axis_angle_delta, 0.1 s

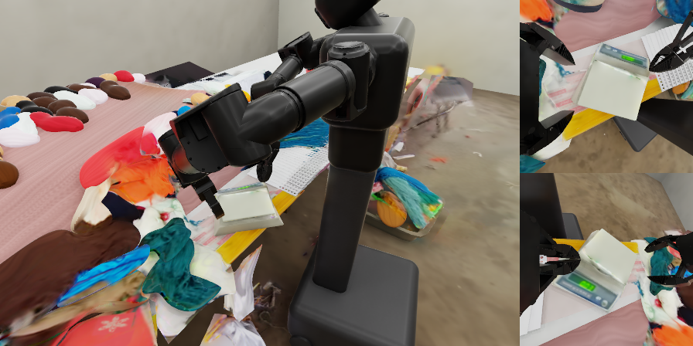R 263 74 92, -14 54 -83, 92 -23 -31, 0. L 335 286 85, -9 -29 -95, -83 56 -9, 94. Camera -113 920 736, 35 -75 -56, -91 -42 0

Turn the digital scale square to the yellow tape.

right position: 0.9 -0.3 -0.2; rotation: -0.21 -0.64 0.74 2.0
left position: -0.7 0.2 0.1; rotation: -0.29 0.11 0.95 2.0; gripper: 9.4
